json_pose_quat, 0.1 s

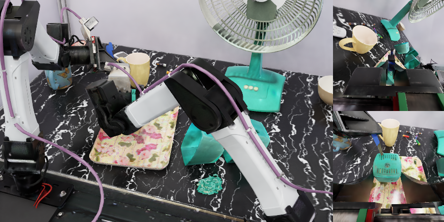R 313 191 72, 94 23 -25, 23 -97 1, 83. L 412 245 138, 59 -79 -15, -57 -54 62, 11. Camera -475 -183 714, 76 23 -61, 30 -95 0
{"right": {"position": [0.313, 0.191, 0.072], "rotation": [0.070, -0.785, -0.095, -0.608], "gripper": 0.083}, "left": {"position": [0.412, 0.245, 0.138], "rotation": [0.470, 0.752, -0.094, 0.452], "gripper": 0.011}}

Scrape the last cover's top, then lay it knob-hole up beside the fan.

{"right": {"gripper": 0.042}, "left": {"position": [0.388, 0.241, 0.119], "rotation": [0.463, 0.769, -0.084, 0.433], "gripper": 0.000}}
